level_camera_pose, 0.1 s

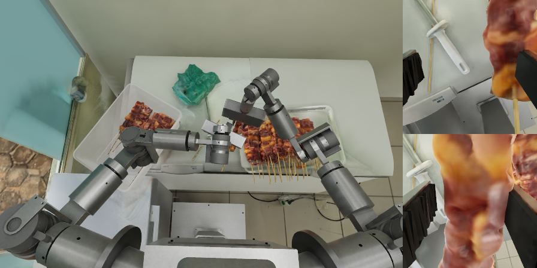R 166 1081 415, -1 100 -1, 94 1 -33, 42. L 99 1049 346, 12 96 23, 89 0 -46, 64. Camera 1310, 0 95 32, 100 0 0
R541770354499600499594501467042 L525762337512596523589500454064

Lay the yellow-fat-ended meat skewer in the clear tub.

R533770353499600499590500455034
